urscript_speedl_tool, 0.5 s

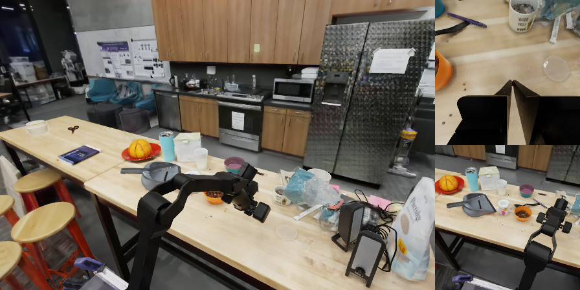R 106 590 648, 36 83 41, 75 0 -66, 2. Camera 660, -1 42 91, 100 3 0

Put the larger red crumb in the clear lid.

speedl(in_tool([0.054, 0.207, 0.094, -0.22, 0.00, 0.33]), a=5)
rq_move(255)
